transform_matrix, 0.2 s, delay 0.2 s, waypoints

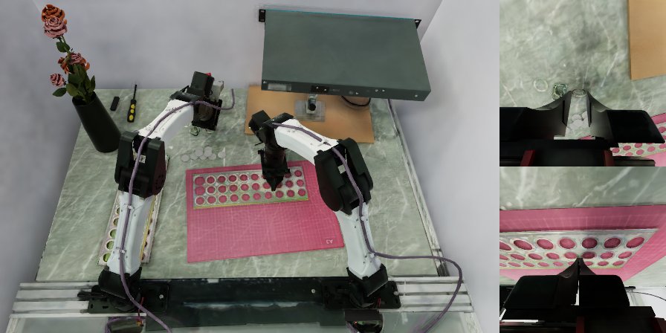R 328 -91 17, -1 -1 -100, 7 -100 1, 0. L 550 117 37, 54 -17 -82, -29 -96 1, 30. Camera -170 6 949, 52 -2 -85, -2 -100 1
right matrix: 0.997 0.075 -0.010 0.328 0.075 -0.997 -0.012 -0.091 -0.011 0.011 -1.000 0.017; gripper: 0.000
left matrix: 0.789 -0.293 0.539 0.550 -0.237 -0.956 -0.172 0.117 0.566 0.008 -0.824 0.037; gripper: 0.030

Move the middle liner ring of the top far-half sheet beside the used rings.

right matrix: 0.996 0.087 -0.013 0.325 0.087 -0.996 -0.009 -0.090 -0.014 0.008 -1.000 0.015
left matrix: 0.732 -0.301 0.611 0.577 -0.236 -0.954 -0.187 0.117 0.639 -0.008 -0.769 0.045; gripper: 0.020
